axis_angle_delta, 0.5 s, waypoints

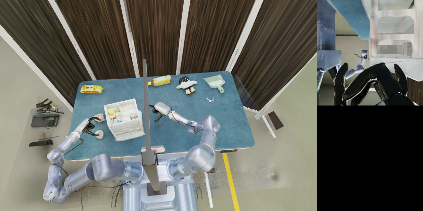R 396 18 185, -33 83 -45, 67 54 51, 105, tips -16 73 137, -22 164 138, -26 84 88, -42 83 81, -55 84 64. L 313 363 210, 1 -96 -28, 100 2 -1, 99, tips 31 73 133, 45 158 136, 36 81 79, 48 81 65, 66 80 60. Camera -177 -32 1308, 50 -1 -87, -6 -100 -2

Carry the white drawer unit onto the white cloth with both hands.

right position: 0.2 -0.5 0.1; rotation: -0.55 -0.78 -0.29 0.4; gripper: 10.5; index: 0.0 0.0 0.0
left position: 0.0 0.5 0.3; rotation: 0.26 -0.90 -0.36 0.2; gripper: 10.4; thumb: 0.0 0.0 0.0; index: 0.0 -0.1 0.0
